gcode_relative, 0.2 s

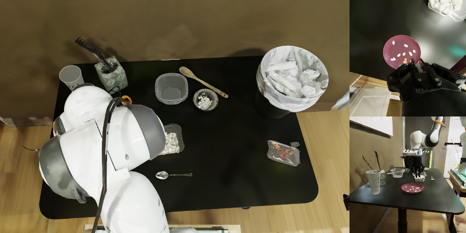R 437 259 111, -8 5 -100, -85 -52 4, 24. Camera 33 -48 1137, 45 0 -89, 1 -100 0

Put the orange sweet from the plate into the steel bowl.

G91 G1 X-10.0 Y33.1 Z-5.9 A-0.7 B-1.5 C1.9 S23.3
